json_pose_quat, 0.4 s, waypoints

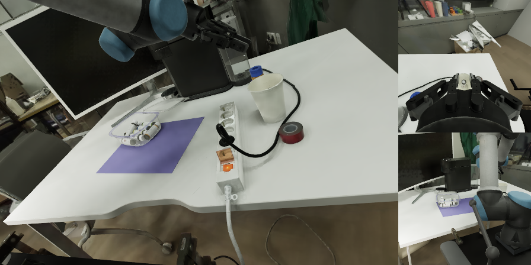R 592 -342 215, -8 -75 -65, -100 5 6, 29. Camera 40 -443 361, 76 42 -50, 24 -89 -39
{"arm": {"position": [0.592, -0.342, 0.215], "rotation": [0.320, 0.637, -0.650, 0.265], "gripper": 0.029}}

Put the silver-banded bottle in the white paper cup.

{"arm": {"position": [0.598, -0.300, 0.267], "rotation": [0.277, 0.707, -0.607, 0.234]}}
